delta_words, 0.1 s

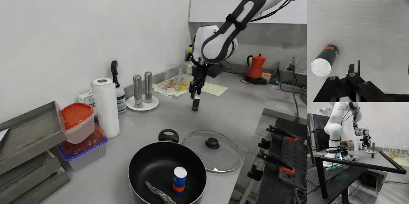R 228 371 760, 0 100 3, -63 2 -77, 69. Camera 523, 0 48 88, 100 -1 0

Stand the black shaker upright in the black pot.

R right 10 down 9 away 39 tipnear 2 ccw 1 open 1
